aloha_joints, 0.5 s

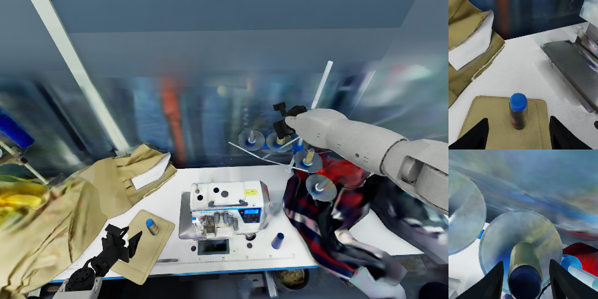R joints -68 -27 91 50 -83 -38 -14, 845 -196 328, 54 1 -84, 29 -94 18, 42. L joints -23 24 8 -88 16 0 27, 462 388 193, 85 -32 -41, -36 -93 0, 55. Torso joints -65. Base. Camera 157 60 1001, 66 0 -75, 0 -100 0
[-0.408, 0.424, 0.137, -1.538, 0.274, 0.001, 0.473, 0.61, -1.191, -0.471, 1.593, 0.881, -1.454, -0.670, -0.248, 0.47, -0.065, 0.000, 0.000, 0.000]

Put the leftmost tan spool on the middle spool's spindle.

[-0.408, 0.424, 0.137, -1.538, 0.274, 0.001, 0.473, 0.63, -1.194, -0.486, 1.583, 0.937, -1.480, -0.703, -0.286, 0.50, -0.065, 0.000, 0.000, 0.000]
